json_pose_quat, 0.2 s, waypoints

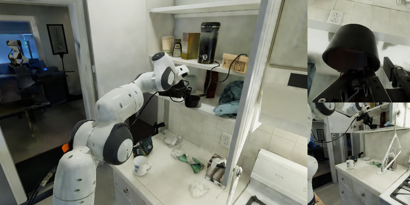R 786 87 515, 65 -10 -75, 0 99 -14, 24. Camera -82 -394 895, 70 59 -39, 64 -77 0
{"arm": {"position": [0.786, 0.087, 0.515], "rotation": [0.345, -0.024, 0.936, -0.064], "gripper": 0.024}}

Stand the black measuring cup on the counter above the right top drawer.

{"arm": {"position": [0.784, 0.087, 0.523], "rotation": [0.342, -0.021, 0.937, -0.069], "gripper": 0.000}}
